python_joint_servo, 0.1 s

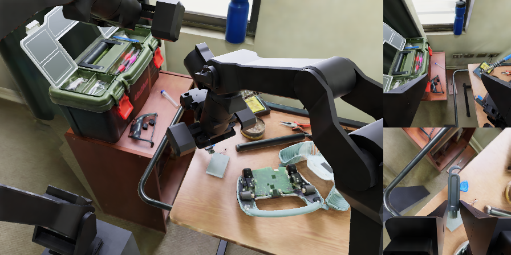R joints 46 115 84 -46 -1 -1, 295 79 48, 15 17 -97, 73 -68 -1, 15. L joints 0 70 74 -45 0 1, 349 228 283, 76 -1 -65, -2 -100 0, 86. Camera -108 -30 554, 64 23 -74, 34 -94 0
right.servo_j([0.802, 2.006, 1.472, -0.803, -0.009, -0.009])
right.gripper.move(0.015)
left.servo_j([-0.006, 1.214, 1.287, -0.785, 0.005, 0.013])
left.gripper.move(0.086)

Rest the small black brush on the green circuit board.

right.servo_j([0.761, 1.788, 1.293, -0.789, 0.019, 0.058])
right.gripper.move(0.009)
